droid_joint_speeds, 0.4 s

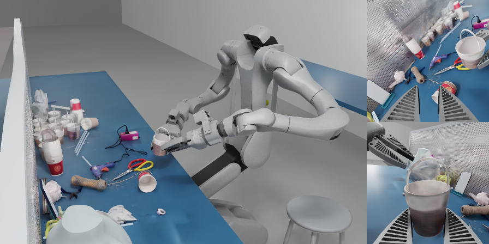R joints -109 -40 -12 -126 16 -7 19, 210 -6 120, 66 72 -21, 75 -64 16, 63. L joints 113 57 -21 -131 -18 16 -40, 247 167 198, 63 -63 -45, -77 -41 -49, 38. Base. Camera 773 1458 818, -39 -85 -34, -91 42 0

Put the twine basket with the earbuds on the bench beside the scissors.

[-0.24, 0.28, -0.21, -0.03, -0.01, -0.07, -0.31, 0.50, 0.22, -0.36, -0.17, 0.08, -0.12, 0.11, 0.07, 0.67, 0.000, 0.000, 0.000]
